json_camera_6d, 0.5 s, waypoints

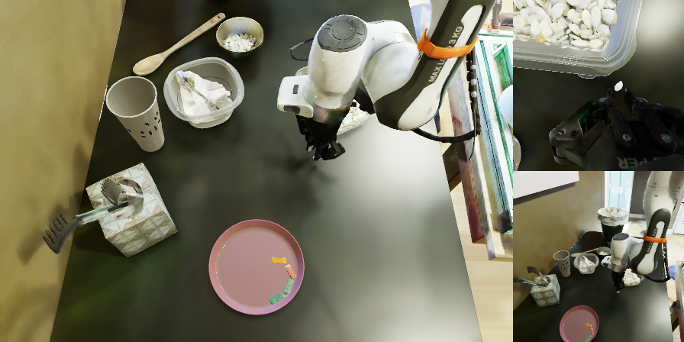R 129 -45 898, 1 45 89, 55 74 -38, 25. Camera 817, 0 -45 -89
{"arm": {"position": [0.129, -0.045, 0.898], "rotation": [0.835, -0.496, 0.237, 0.550, 0.744, -0.381], "gripper": 0.025}}

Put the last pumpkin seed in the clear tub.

{"arm": {"position": [0.135, -0.035, 0.918], "rotation": [0.841, -0.487, 0.238, 0.542, 0.748, -0.384], "gripper": 0.024}}
